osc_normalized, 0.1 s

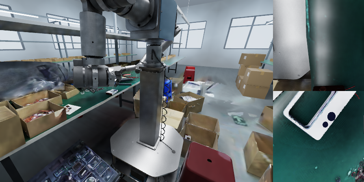R 378 2 83, 2 -1 -100, -100 5 -2, 63, tips -106 -40 150, -136 -105 148, -115 -126 151, -52 -80 41, -35 -101 42. L 394 155 112, -46 -50 -73, 63 39 -67, 74, tips -107 44 149, -136 119 147, -114 139 148, -46 83 41, -29 104 40. Camera -275 735 401, 45 -81 -37, -88 -48 0

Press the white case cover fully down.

[-0.018, 0.031, 0.053, 0.010, 0.000, 0.000, 0.14, 0.000, 0.000, 0.000, -0.010, -0.009, 0.001, -0.010, -0.010, 0.000, 0.000, 0.000, 0.000, 0.000, 0.000, 0.000, 0.000, 0.000, 0.000, 0.000, 0.000, 0.000, 0.14, 0.000, 0.000, 0.000, 0.000, 0.000, 0.000, 0.000, 0.000, 0.000, 0.000, 0.000, 0.000, 0.000, 0.000, 0.000]
